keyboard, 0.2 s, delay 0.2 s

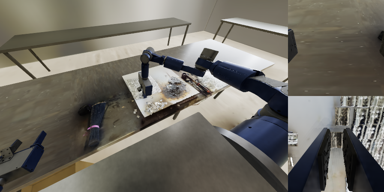R 7 545 462, 0 100 0, -32 0 95, 12. L -529 459 124, -40 36 85, 91 1 42, 86. Base. Head -25 50. Camera 594, 0 76 65, 100 0 0

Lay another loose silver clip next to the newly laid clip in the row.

R> a2 f2 w1 x6
